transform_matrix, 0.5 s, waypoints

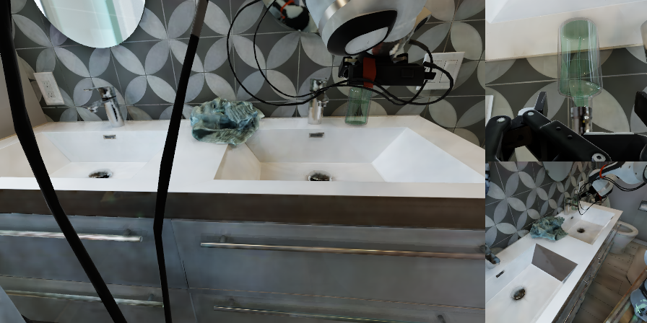R 783 -327 148, 76 5 -65, -6 100 0, 88. Camera 13 -276 270, 81 36 -45, 38 -92 -5
matrix: -0.645 -0.060 0.762 0.783 -0.038 0.998 0.046 -0.327 -0.763 0.001 -0.646 0.148; gripper: 0.088

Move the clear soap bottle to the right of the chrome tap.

done
